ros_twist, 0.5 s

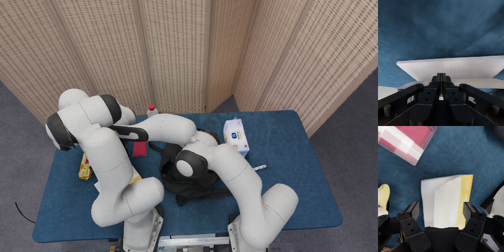R 274 402 93, -43 -14 -89, -62 -67 41, 70. L 205 483 46, -57 -49 -66, 65 -76 0, 1. Camera -185 29 1160, 54 4 -84, 9 -100 1

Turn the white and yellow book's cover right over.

right_twist: {linear: {x: -0.008, y: -0.006, z: -0.009}, angular: {x: -0.02, y: 0.00, z: 0.00}}
right_gripper: {position: 0.070}
left_twist: {linear: {x: -0.013, y: -0.007, z: -0.010}, angular: {x: 0.01, y: -0.01, z: 0.00}}
left_gripper: {position: 0.000}
